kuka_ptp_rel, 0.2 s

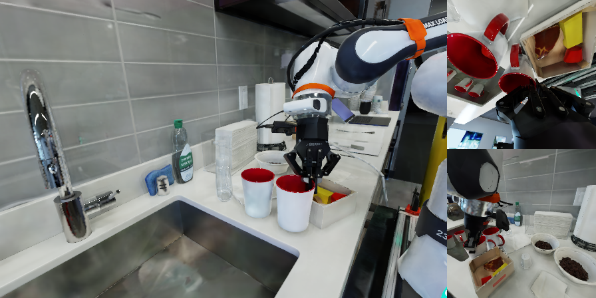R joints -131 70 96 -165 -55 107 -109, 250 -17 98, -20 33 -92, -73 -68 -9, 9. Camera 92 452 354, 65 -70 -31, -74 -67 -4

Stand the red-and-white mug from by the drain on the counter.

PTP_REL {A1 -0.09, A2 0.06, A3 0.01, A4 0.00, A5 0.00, A6 -0.08, A7 -0.05}
GRIP(0.0)
